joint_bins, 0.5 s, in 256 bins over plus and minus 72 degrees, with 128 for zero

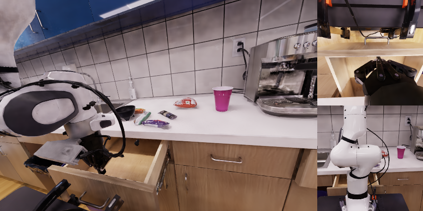R joints 2 16 2 -170 5 187 -3, 300 20 -69, 1 1 -100, -2 100 1, 0. Camera 84 -306 245, 90 32 -30, 30 -95 -13

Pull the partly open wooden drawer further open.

128 128 128 128 128 128 128 0
